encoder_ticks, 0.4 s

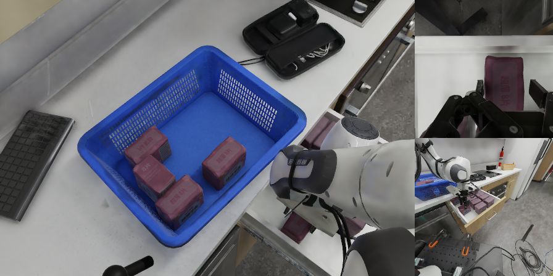R joints -1 21 1 -136 17 145 23, 446 26 -81, -19 17 -97, 61 79 2, 66. Camera 146 204 851, 49 5 -87, 3 -100 -4
2042,2281,2054,499,2238,3698,2309,66

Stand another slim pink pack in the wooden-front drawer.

2035,2130,2046,516,2189,3523,2361,74
